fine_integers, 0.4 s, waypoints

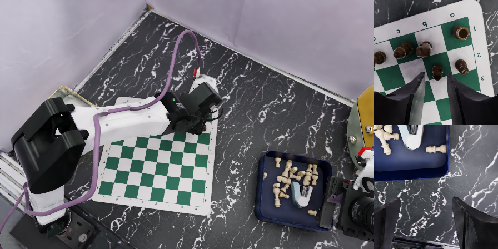R 355 -253 157, 31 10 -95, 31 -95 0, 69. L 424 159 41, 54 12 -83, 19 -98 -2, 29. Camera 143 -8 768, 33 22 -92, 54 -84 -1
35539,-25310,15673,-30108,-4722,-5034,6929,42404,15885,4064,-29268,-2641,-8754,2928

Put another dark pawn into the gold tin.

35519,-25294,15665,-30112,-4725,-5017,6992,42546,15776,3453,-29329,-2699,-8855,2940
